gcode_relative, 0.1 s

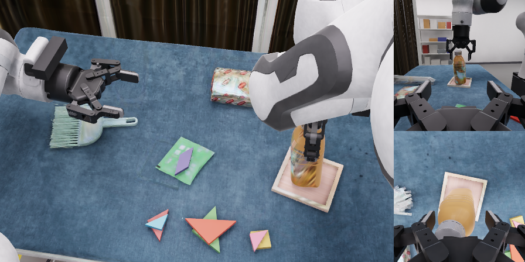R 439 -210 137, 2 -13 -99, -100 7 -3, 77. L 474 145 153, -8 -100 0, -100 8 0, 85. Camera -90 -79 820, 60 10 -80, 16 -99 0

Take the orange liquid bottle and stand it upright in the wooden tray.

T1 G91 G1 X-0.2 Y0.7 Z7.2 A0.0 B0.0 C0.0 S85.0
T2 G91 G1 X0.0 Y0.0 Z0.0 A0.0 B0.0 C0.0 S84.9
